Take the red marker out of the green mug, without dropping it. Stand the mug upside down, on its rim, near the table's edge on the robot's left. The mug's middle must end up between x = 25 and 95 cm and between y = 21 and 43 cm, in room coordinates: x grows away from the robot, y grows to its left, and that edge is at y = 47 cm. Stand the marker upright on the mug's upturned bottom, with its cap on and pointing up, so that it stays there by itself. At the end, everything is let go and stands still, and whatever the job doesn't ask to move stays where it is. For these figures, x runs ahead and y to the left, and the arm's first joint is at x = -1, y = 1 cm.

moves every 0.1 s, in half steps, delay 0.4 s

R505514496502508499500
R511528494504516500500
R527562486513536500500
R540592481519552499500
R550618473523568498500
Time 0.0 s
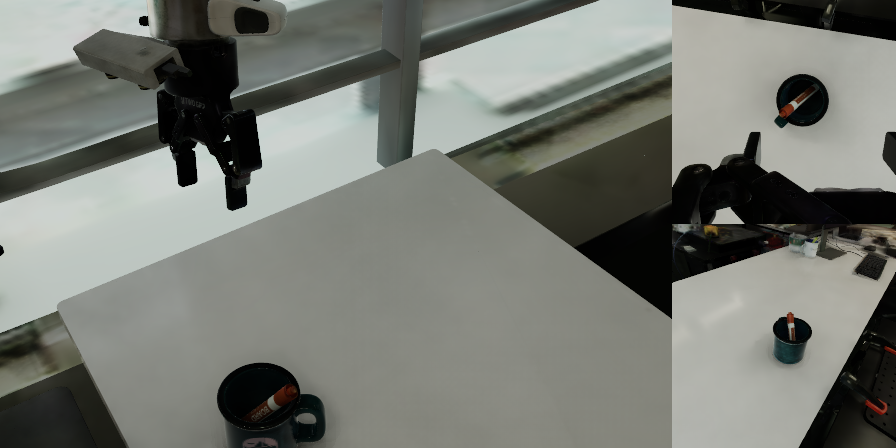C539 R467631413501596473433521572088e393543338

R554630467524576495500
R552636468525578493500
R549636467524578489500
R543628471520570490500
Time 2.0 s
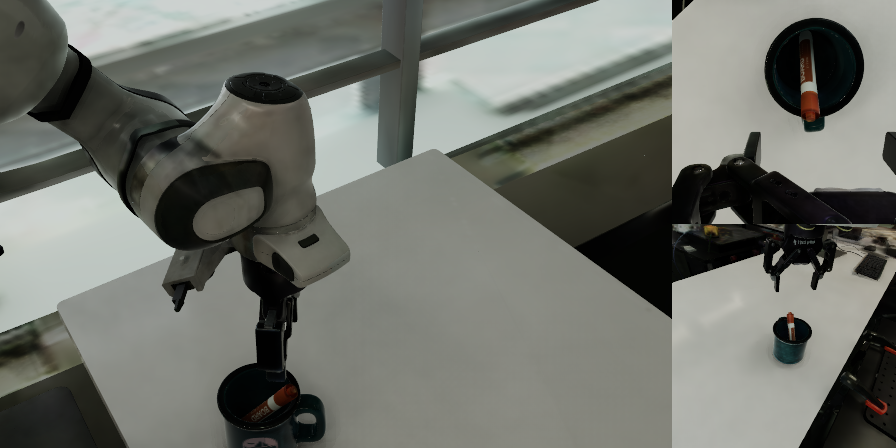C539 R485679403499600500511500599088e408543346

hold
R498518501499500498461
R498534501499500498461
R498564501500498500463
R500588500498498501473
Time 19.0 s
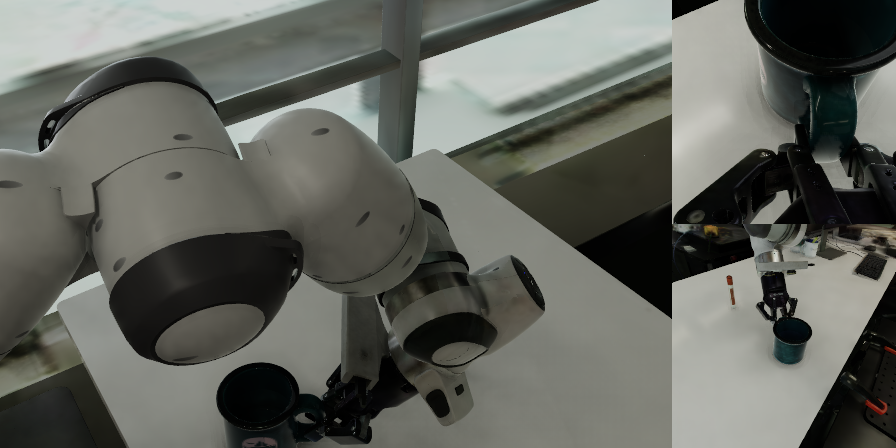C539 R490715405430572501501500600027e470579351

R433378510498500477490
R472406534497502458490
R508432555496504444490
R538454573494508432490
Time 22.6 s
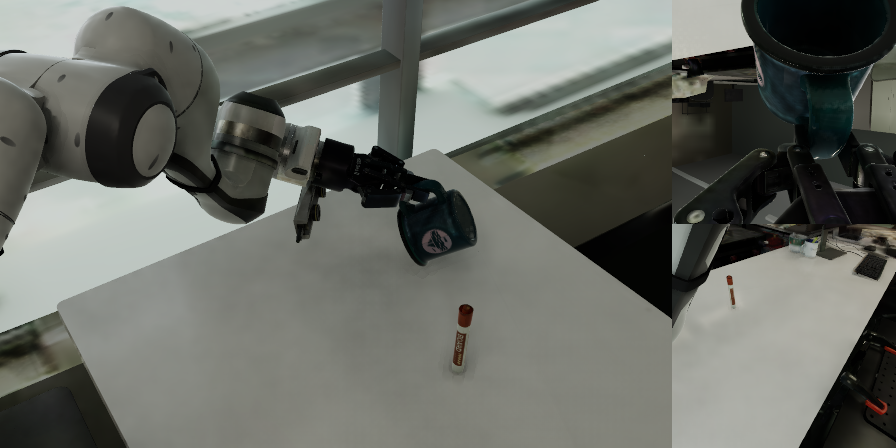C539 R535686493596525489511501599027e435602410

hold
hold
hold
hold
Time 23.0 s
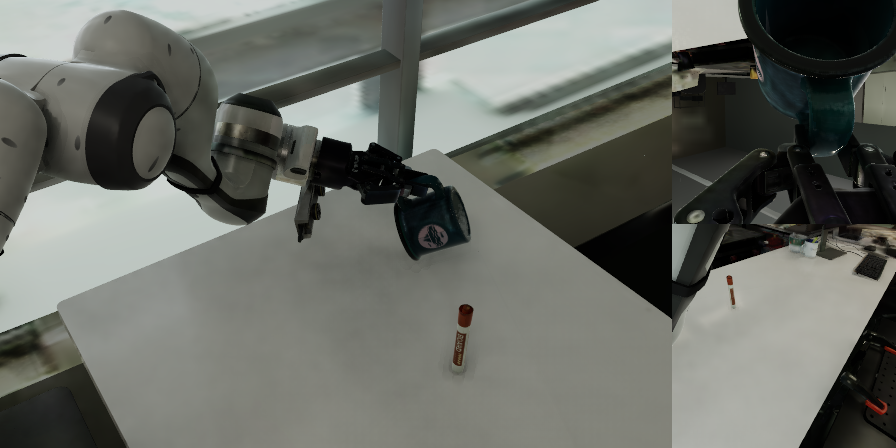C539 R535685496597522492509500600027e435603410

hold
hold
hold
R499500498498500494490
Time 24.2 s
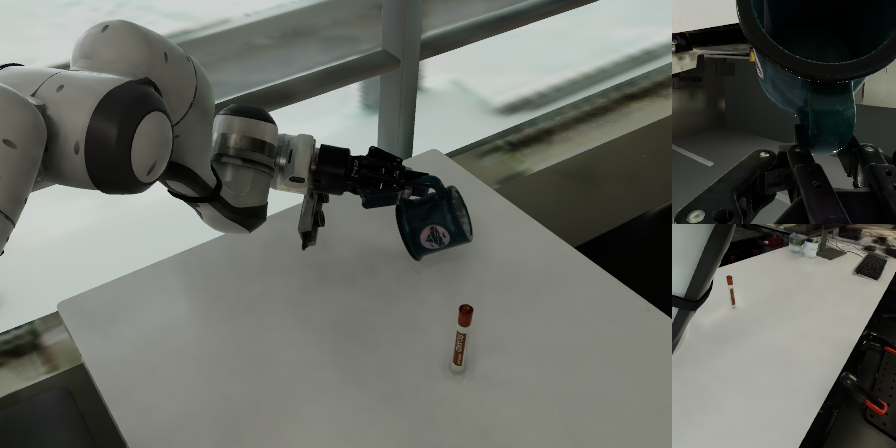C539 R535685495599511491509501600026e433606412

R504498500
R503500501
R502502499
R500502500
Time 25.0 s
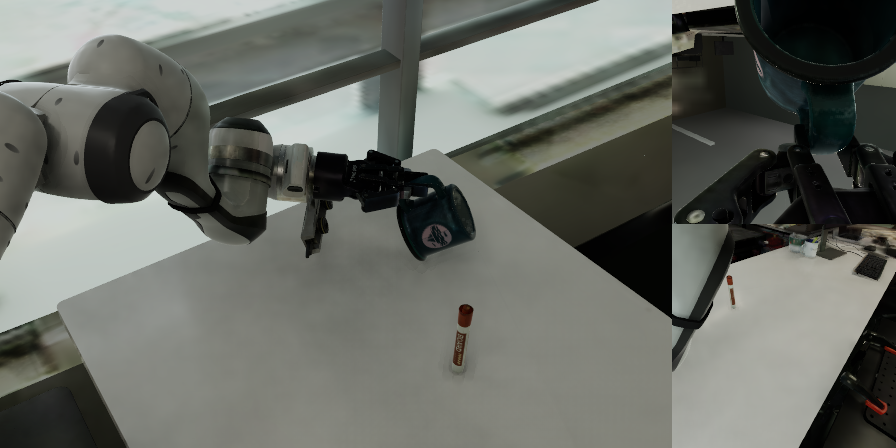C539 R535685495599505491509500600026e432610413

hold
hold
hold
hold
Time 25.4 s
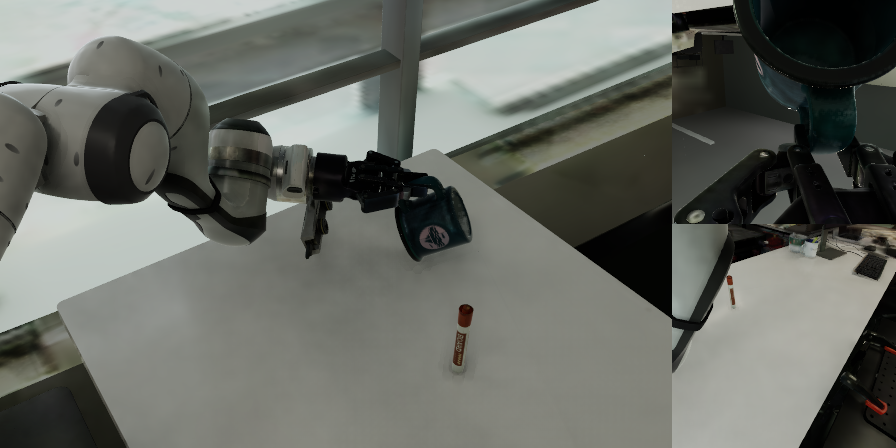C539 R535685495600505491509500600026e432611413

hold
hold
hold
hold
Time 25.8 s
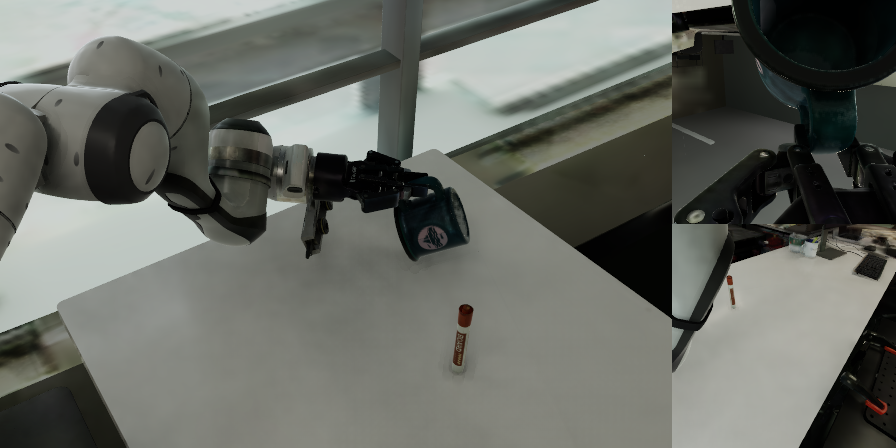C539 R535685495600505491509500600026e432611413

R485506501
R471514502
R452520503501500502490
R437526502501502504490
R427530499502502506490
R426532496503504507490
R437528492505504507490
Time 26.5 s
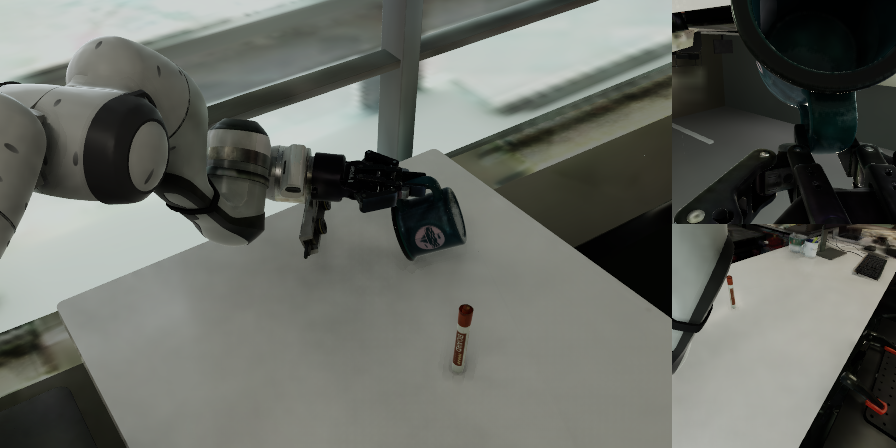C539 R533686496600504492508501600026e430611414

R450526487505504507490
R466526483505504509490
R480526480504504509490
R486526480504506511490
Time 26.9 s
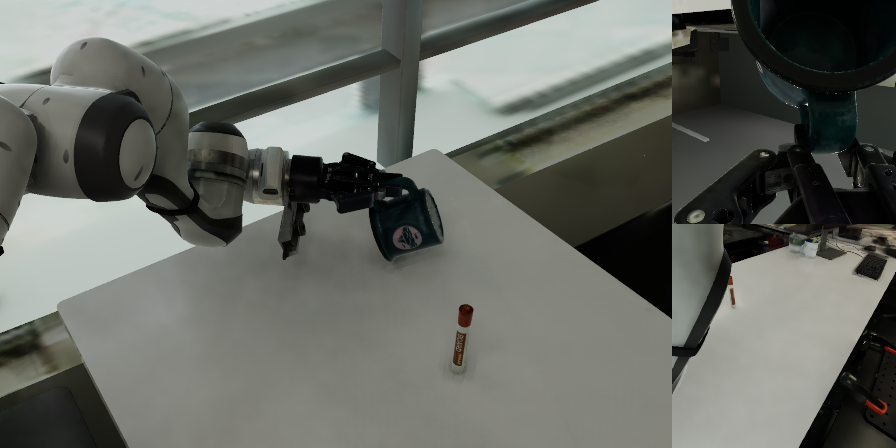C539 R523688499600504493507502600026e427611415

R488526479504506511490
R488526479504506511490
R488526479504504511490
R487526481504504509490
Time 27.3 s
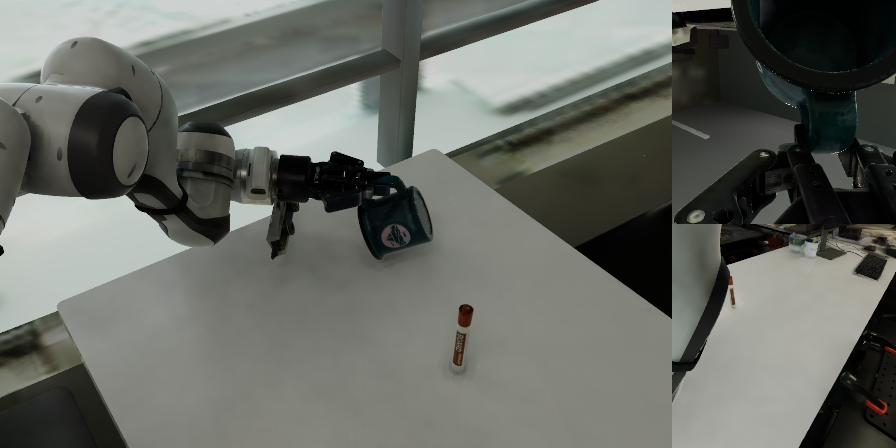C539 R521687499600503493507501600026e425611415

R487526483502502510490
R491526486501502508490
R494526489498500507490
R497526493498500507490
R500526494
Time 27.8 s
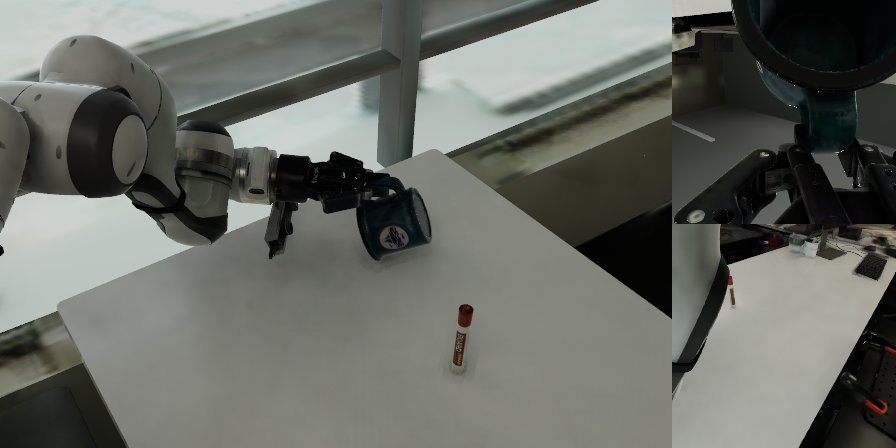C539 R520688498600504491509500600026e425610415

R502526493
R502526493
R493532494
R487538494499500503490
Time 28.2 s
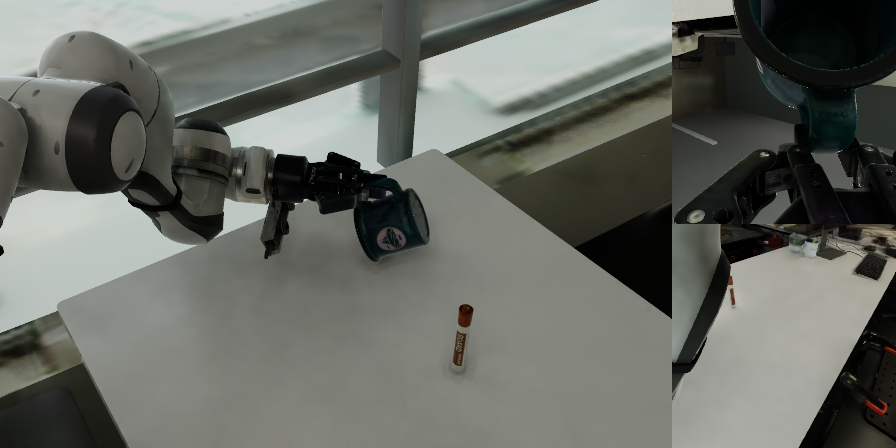C539 R519688498599505491509499600026e425609415

R473542497
R461544498
R451550501499498509490
R445554501499498513490
R447566501501498532490
R451574499504498550490
R457582499505498564490
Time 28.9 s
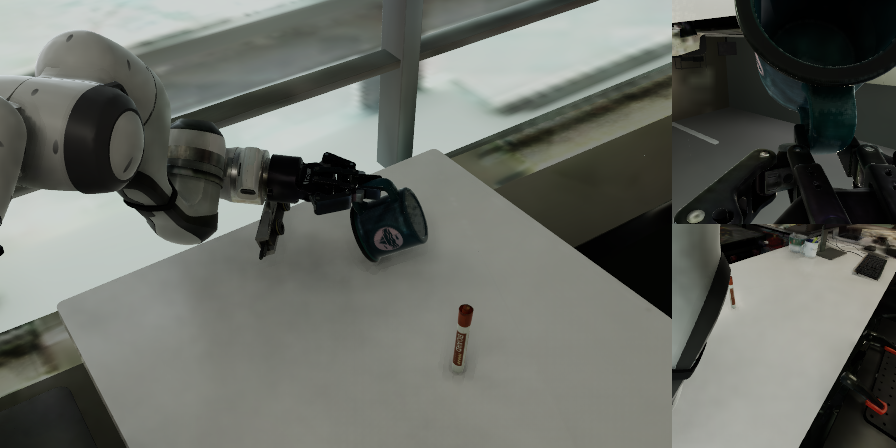C539 R515688498599505490510499600027e424609415

R468582499504496573490
R480574497502496574490
R489560498501494572490
R491548499502494570490
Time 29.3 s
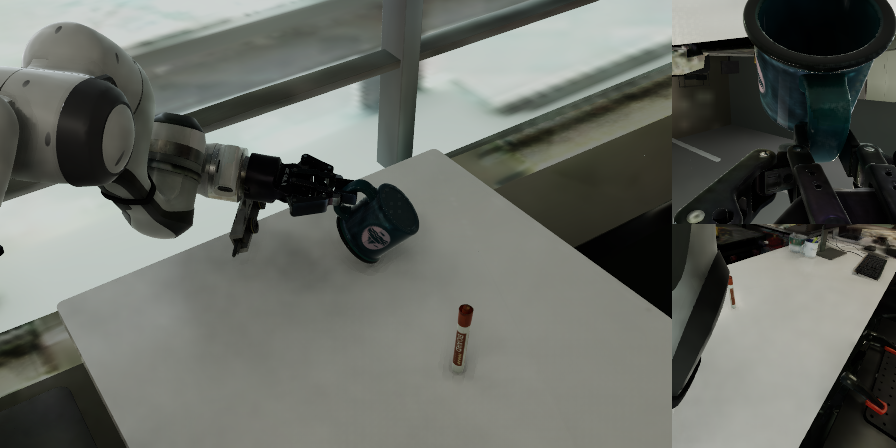C539 R505694499597521490511498599027e424605414

R492542501504494569490
R492538501505494564490
R493536503504494563490
R493532503504494556490
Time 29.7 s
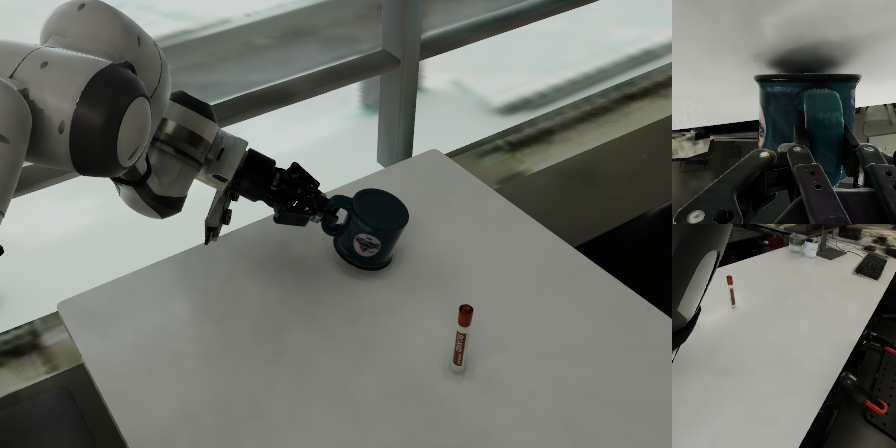C539 R499705498583556491511499599027e431598410

R495530504504494550490
R500524504503494542490
R502522506503494535490
R507520508503494525490
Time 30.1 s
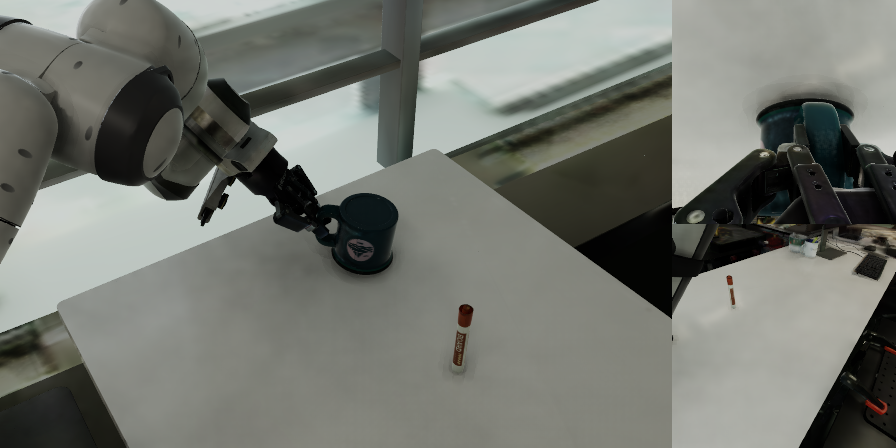C539 R494711498559580493512500599027e440594404

R512522508503494518490
R516522509502494510490
R518518508502496506490
R521516509
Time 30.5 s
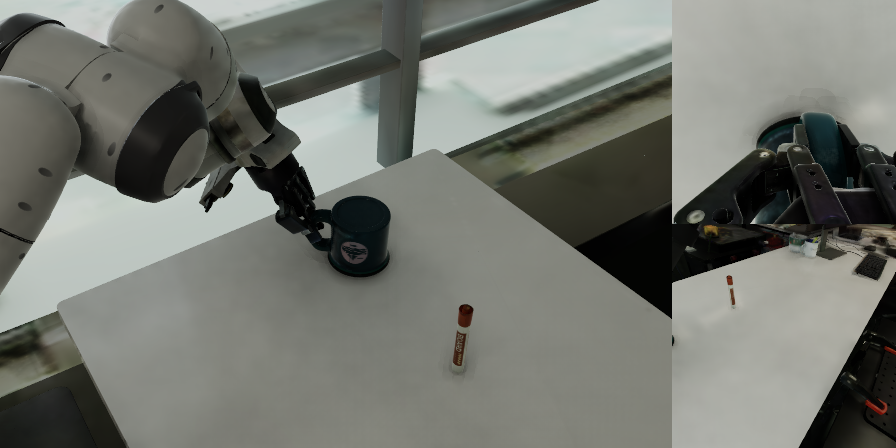C539 R492712498543590495511501599027e446593401

R522516509
R522516509
R522516509
R522516509
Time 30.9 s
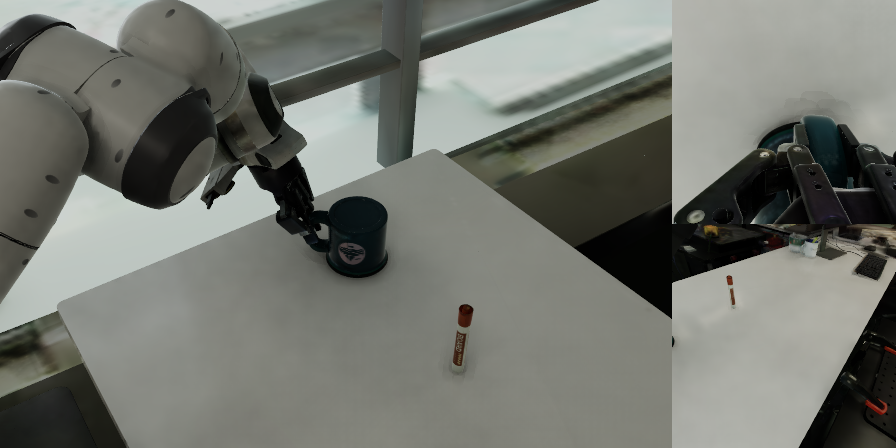C539 R491713498539592495511500599027e447594400

R522516509
R522514507
R519514506
R514514503
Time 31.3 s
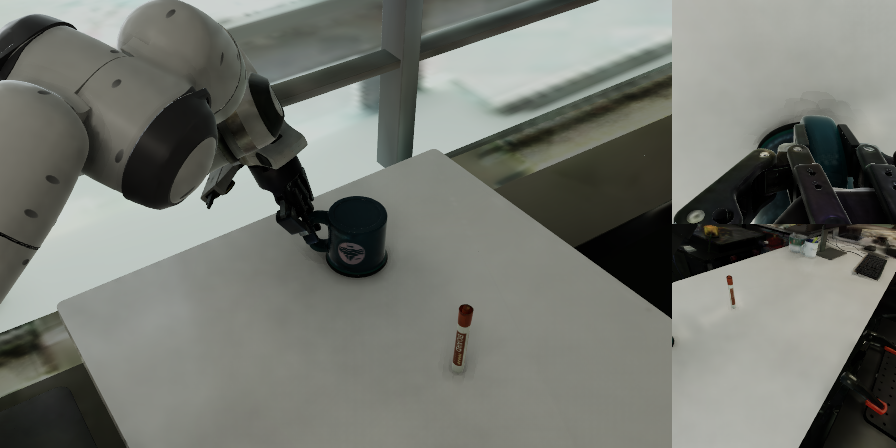C539 R491713498539592495511500599027e447594400

R511514500e503512503
R511514500
R510514498
R508514499
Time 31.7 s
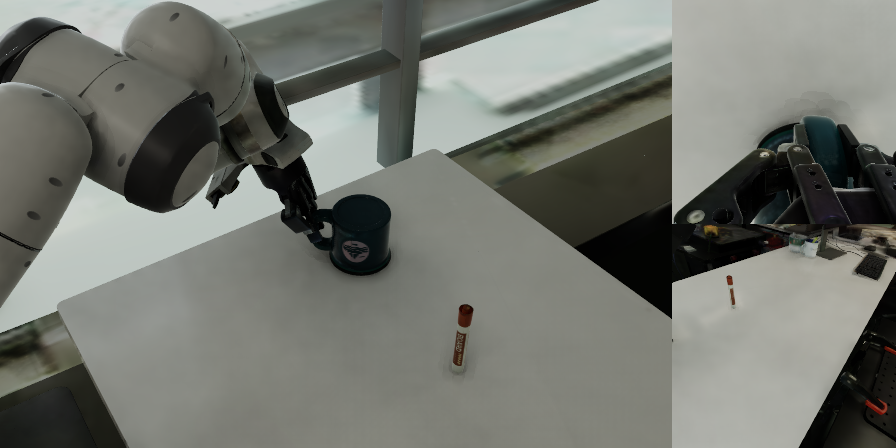C539 R492713499538592497509500600027e448594400

R508514499
R507514497
R500510496500500500524
R495506493500500500524
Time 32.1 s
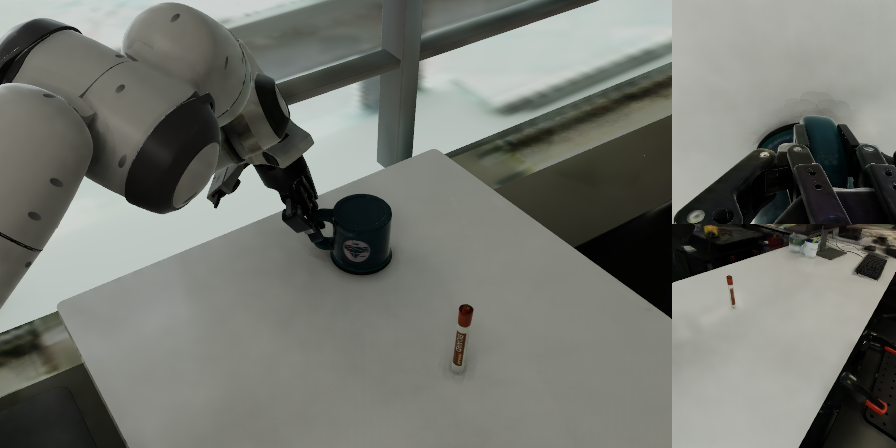C539 R493713499538592497509500600027e448595400

R495506493500500500524
R495502493499500498517
R492476496499500498508
R487456499
R474422499
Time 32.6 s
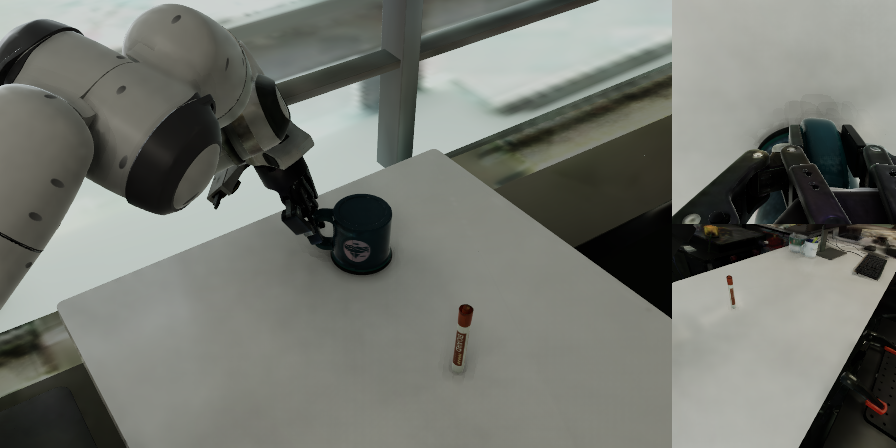C539 R492715499537593497509500600043e448595400

R466392496
R464364484
R465348468493502494500
R488358438492502496500
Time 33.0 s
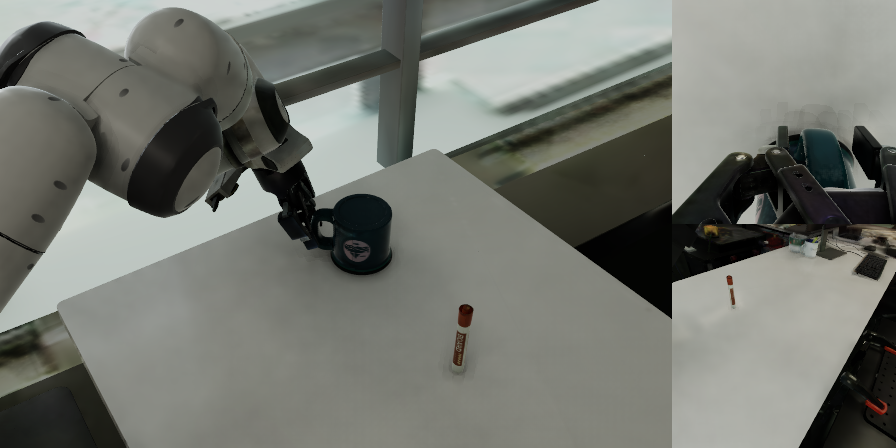C539 R490714501536593498509499600051e448594399

R512372412492502496500
R551404379492502501500
R580428353492502501500
R596446340493500505500
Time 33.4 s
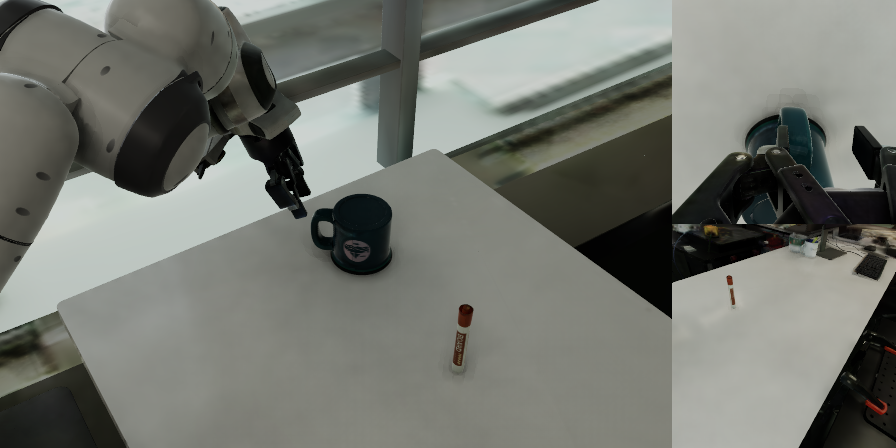C539 R486697504535593500508496600051e446586396

R598456340496498506500
R594460341498498505500e493422407
R591458344498498505500e485428414
R588456347498498505500
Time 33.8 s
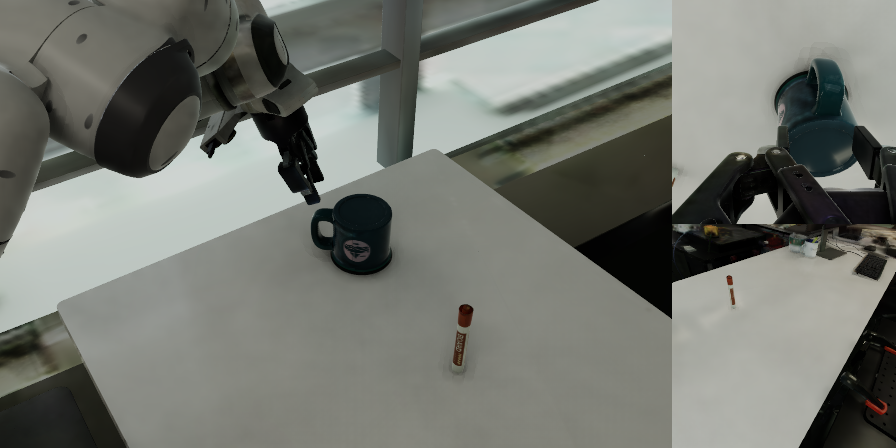C539 R497687489533594499508499600051e448575385

R591454349497498503500
R590456351497498503500
R588458354497498503500
R579466368495498504500
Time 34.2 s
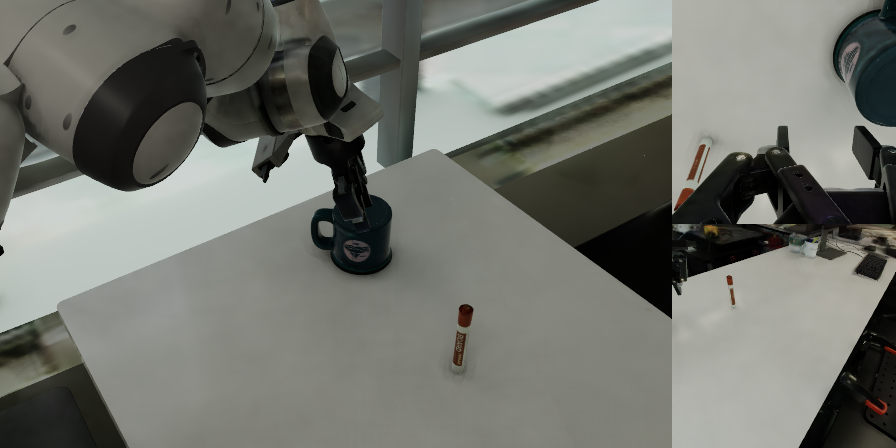C539 R514684469527596500507498600051e451568373

R567472383495500504500
R551486408
R537496427496500501500
R522502449
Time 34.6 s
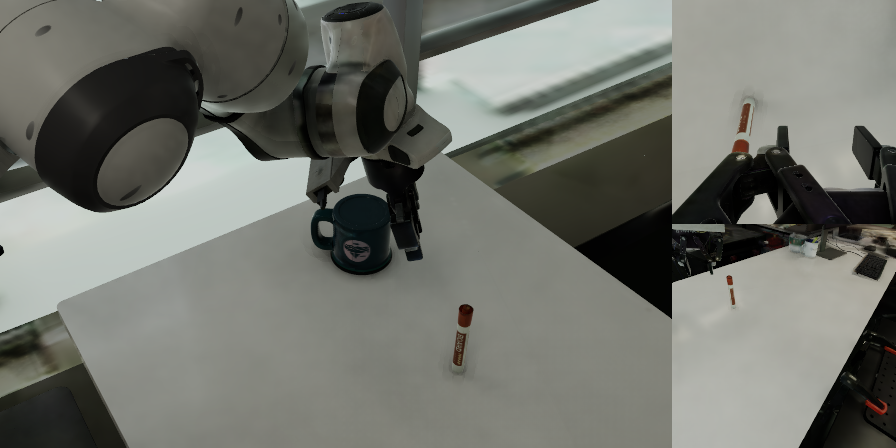C539 R531680449523597500506498600051e453565363

R512508463
R502506478
R496502484
R494496489
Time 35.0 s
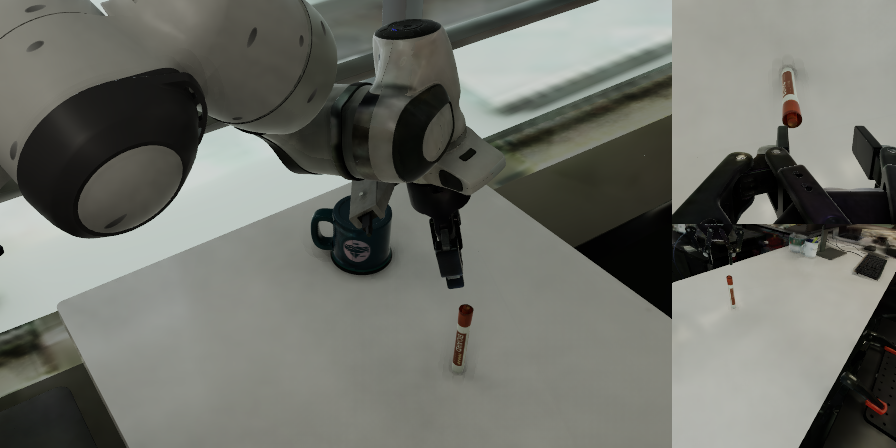C539 R540680438522598500506499600051e455564358

R494492489
R496492489
R495492487
R495492487
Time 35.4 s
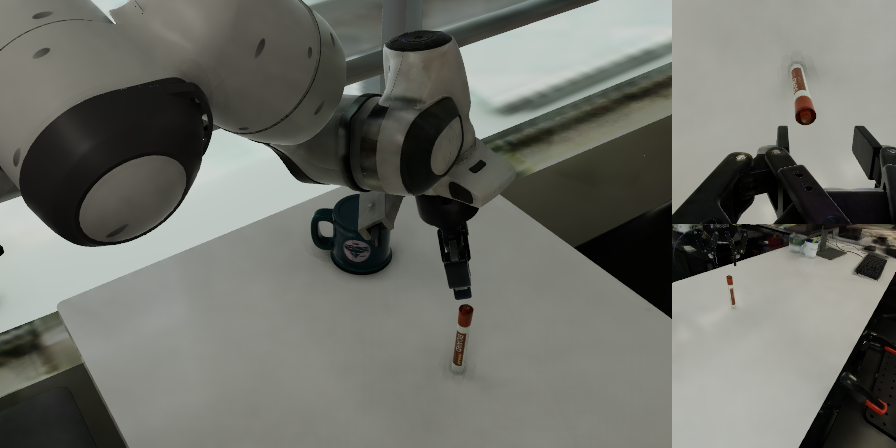C539 R541682437521598500505499600051e456565358

R496492489
R496490491
R495490493
R496494495
R497498499
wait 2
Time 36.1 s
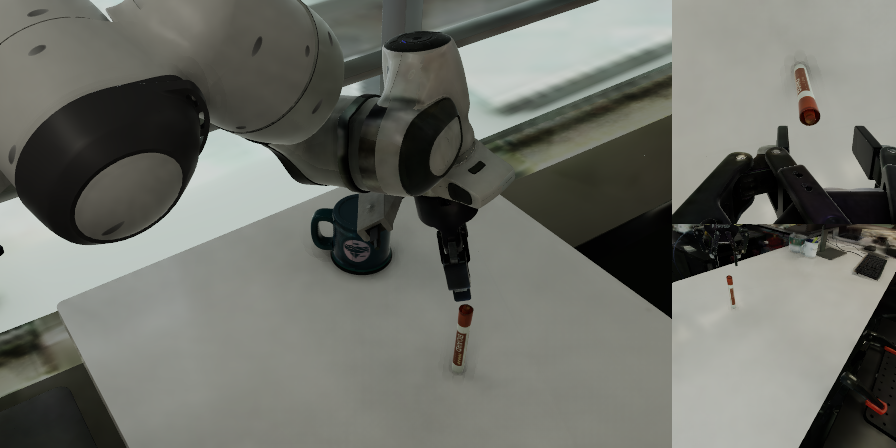C539 R541681435521598499506500600051e455564357

hold
hold
hold
R503516501
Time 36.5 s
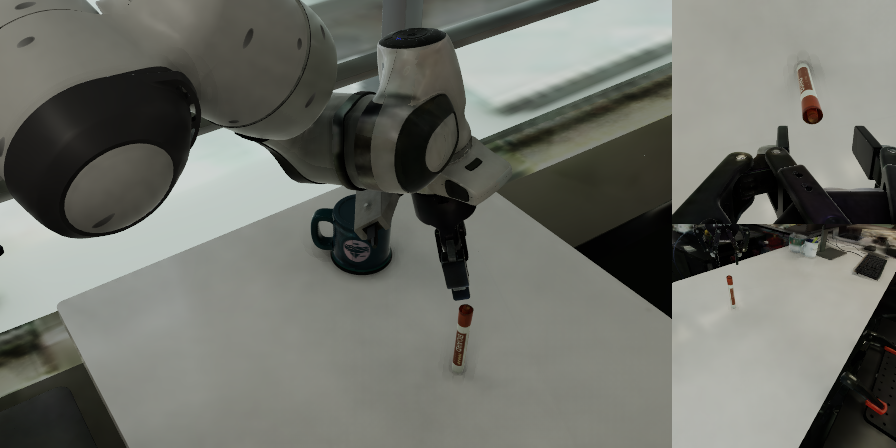C539 R540680435522598499505500600051e454563358

R507532502
R512560504
R519582506
R522590509
R526586512
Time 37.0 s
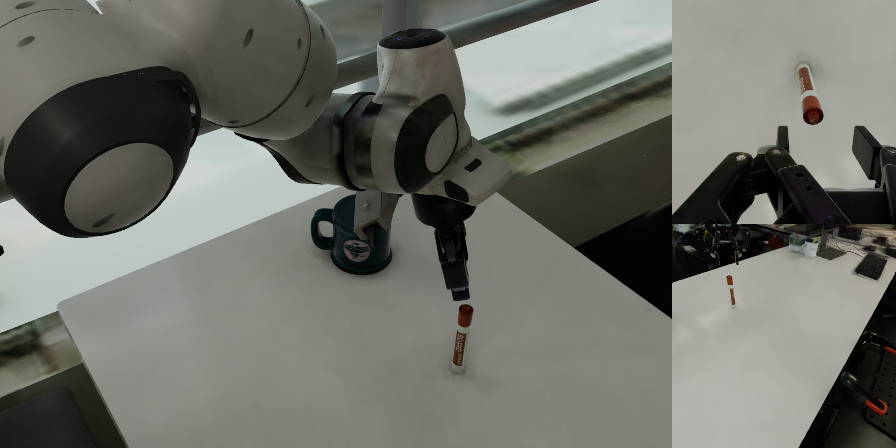C539 R540681434522598498506501600051e455564358

R526566514
R525548516
R523528517
R520516518
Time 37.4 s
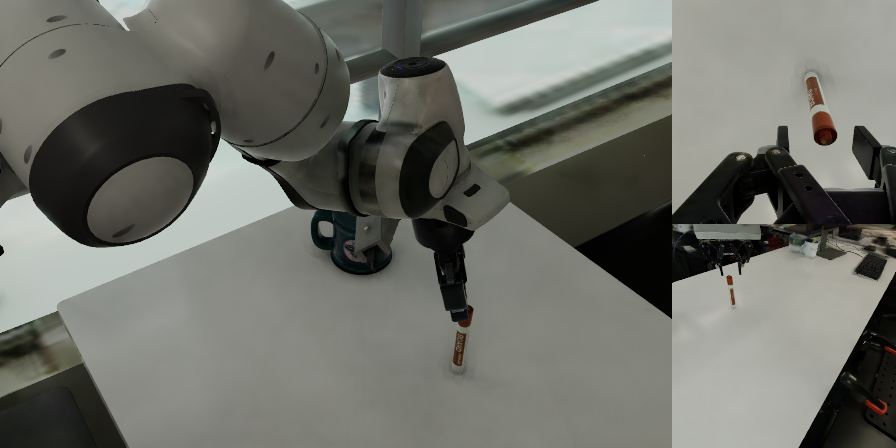C539 R541692433521598497506501600051e458567359

R517510517
R516508515
R516510513
R515510511
